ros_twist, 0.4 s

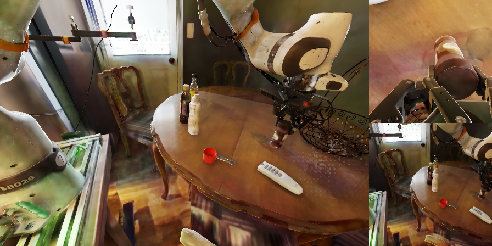R 771 -73 121, 14 -1 -99, 9 100 1, 50. Camera 255 -316 412, 31 78 -55, 93 -37 1

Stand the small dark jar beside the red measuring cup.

twist: {linear: {x: 0.000, y: -0.001, z: 0.000}, angular: {x: 0.00, y: 0.00, z: 0.00}}
gripper: {position: 0.009}
